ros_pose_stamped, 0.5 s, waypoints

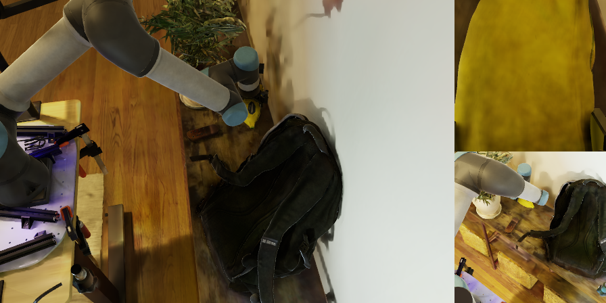R 735 277 353, 14 20 -97, 93 -37 6, 68. Camera 469 -583 1333, 11 56 -82, 98 -20 0
pose: {position: {x: 0.7355, y: 0.2765, z: 0.3532}, orientation: {x: -0.818, y: -0.562, z: -0.117, w: 0.042}}
gripper: {position: 0.0684}

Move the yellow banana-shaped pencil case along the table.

pose: {position: {x: 0.7385, y: 0.2913, z: 0.3385}, orientation: {x: -0.765, y: -0.630, z: -0.120, w: 0.058}}
gripper: {position: 0.0285}
